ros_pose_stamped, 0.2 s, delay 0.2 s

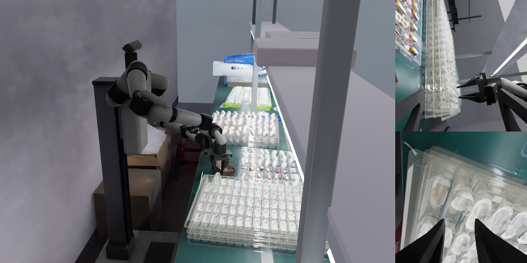R 429 -272 132, -4 -8 -100, 96 26 -6, 31. L 399 -5 148, 70 -71 3, -12 -7 99, 79. Camera 496 -1753 859, -10 93 -34, 99 11 0
right_pose: {position: {x: 0.4290, y: -0.2722, z: 0.1321}, orientation: {x: 0.605, y: 0.795, z: -0.046, w: 0.007}}
right_gripper: {position: 0.0311}
left_pose: {position: {x: 0.3988, y: -0.0053, z: 0.1480}, orientation: {x: 0.660, y: 0.221, z: 0.317, w: 0.644}}
left_gripper: {position: 0.0792}

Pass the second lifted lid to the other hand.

right_pose: {position: {x: 0.4273, y: -0.2655, z: 0.1318}, orientation: {x: 0.688, y: 0.726, z: -0.020, w: 0.002}}
right_gripper: {position: 0.0320}
left_pose: {position: {x: 0.3942, y: -0.0259, z: 0.1536}, orientation: {x: 0.610, y: 0.270, z: 0.284, w: 0.688}}
left_gripper: {position: 0.0801}
